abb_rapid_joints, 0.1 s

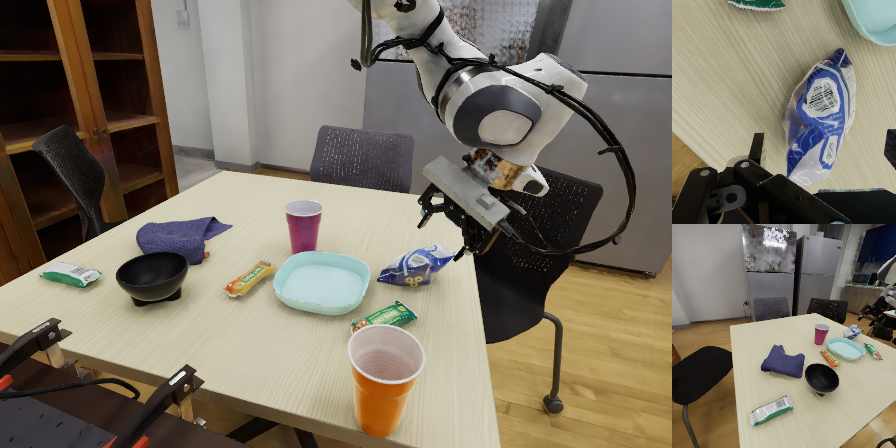R joints -23 59 -17 -73 44 122 -33, 645 -339 114, 19 34 -92, 42 82 39, 87. Camera 6 -339 436, 86 28 -43, 32 -95 4
MoveAbsJ [-22.6,59.2,-16.6,-73.2,44.1,121.5,-33.1], vmax, fine, tool0;
g_MoveTo 87.1;

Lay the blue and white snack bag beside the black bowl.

MoveAbsJ [-23.4,59.9,-16.1,-71.6,44.5,120.0,-32.3], vmax, fine, tool0;
g_MoveTo 87.8;
